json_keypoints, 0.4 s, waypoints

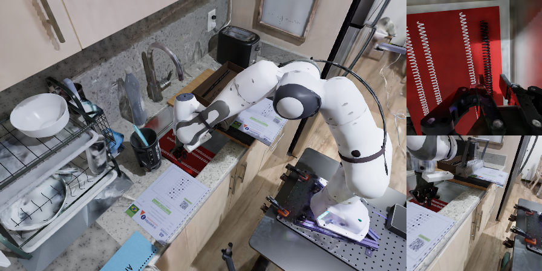R 641 159 85, -3 18 -98, 13 98 17, 29. Camera 157 654 1074, 38 -52 -77, -81 -59 0
{"arm": {"points": [644.3, 137.7, 202.6, 638.1, 135.3, 80.3, 644.4, 182.9, 88.8]}}

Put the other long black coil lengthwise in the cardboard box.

{"arm": {"points": [640.4, 143.0, 184.1, 640.1, 140.2, 61.8, 640.4, 187.4, 70.1]}}
